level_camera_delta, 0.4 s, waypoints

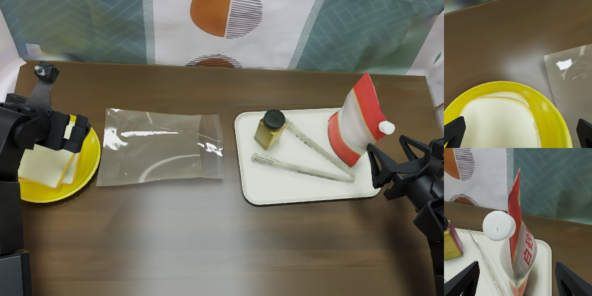R 358 602 300, -29 27 92, 96 3 29, 68. L -256 655 355, 16 83 54, 95 1 -30, 99. Camera 760, 7 90 43, 100 -8 0

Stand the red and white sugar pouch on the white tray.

R508494483498501497501 L500500501500500500501
